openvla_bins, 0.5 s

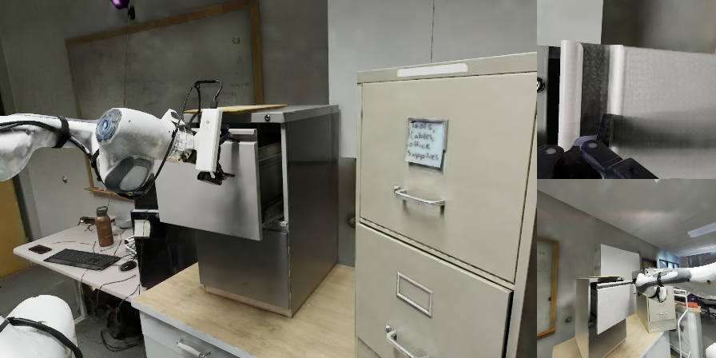R -87 -53 935, 63 14 77, -12 99 -9, 88. Camera 735, -5 -97 -23

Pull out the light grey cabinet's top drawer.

110 136 99 128 128 128 255
